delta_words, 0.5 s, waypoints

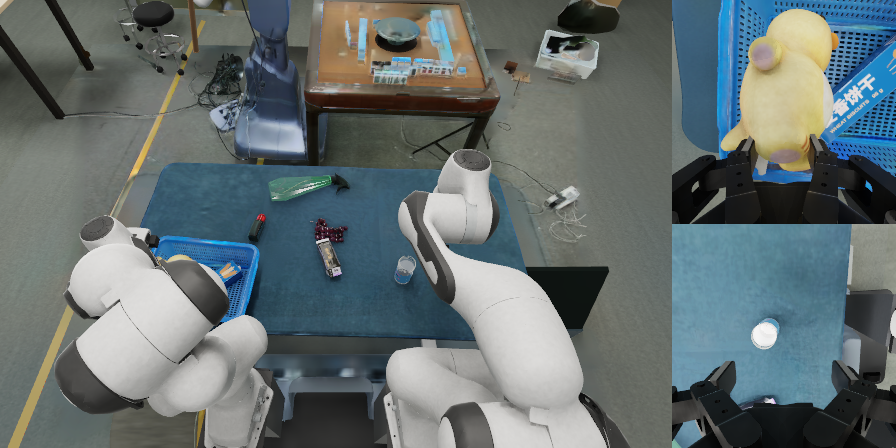R 266 838 511, 0 100 4, -4 4 -100, 85. L -510 995 461, -5 100 7, 100 5 -2, 43. Camera 1157, 1 83 56, 100 -2 0

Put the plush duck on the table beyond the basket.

L right 14 up 139 away 7 tipaway 0 close 40
